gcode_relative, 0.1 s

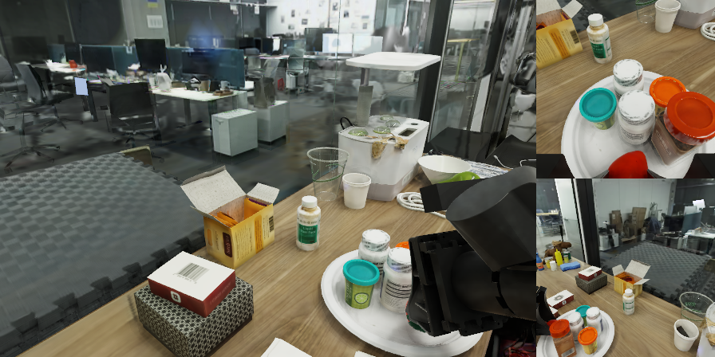R 402 8 52, 68 -46 -57, -58 -82 -3, 36. Camera 341 381 374, 59 -71 -39, -77 -63 -1

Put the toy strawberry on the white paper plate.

G91 G1 X0.5 Y0.2 Z0.4 A0.0 B-0.2 C0.0 S31.0
